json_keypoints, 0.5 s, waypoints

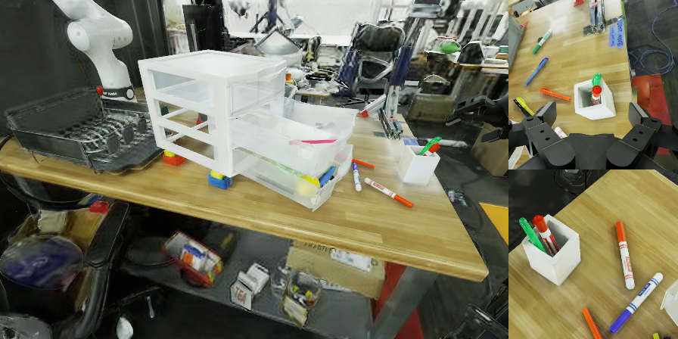R 431 -162 193, 65 -24 -72, -65 -67 -36, 85. Camera 192 537 433, 73 -39 -55, -47 -88 1
{"arm": {"points": [353.0, -133.1, 280.2, 464.7, -126.5, 212.1, 396.7, -197.3, 174.8]}}

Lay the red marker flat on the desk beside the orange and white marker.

{"arm": {"points": [360.0, -142.3, 241.5, 477.6, -139.2, 183.9, 412.0, -209.5, 141.8]}}
